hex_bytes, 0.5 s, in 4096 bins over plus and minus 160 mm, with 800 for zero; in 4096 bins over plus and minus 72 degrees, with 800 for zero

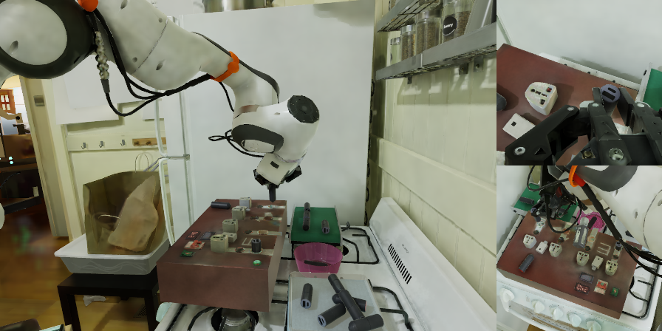R 63 232 850, -13 64 75, 98 -2 19, 21. Camera 420, -1 20 98, 100 4 0

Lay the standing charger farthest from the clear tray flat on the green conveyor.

8058007FD8007FC800FF0
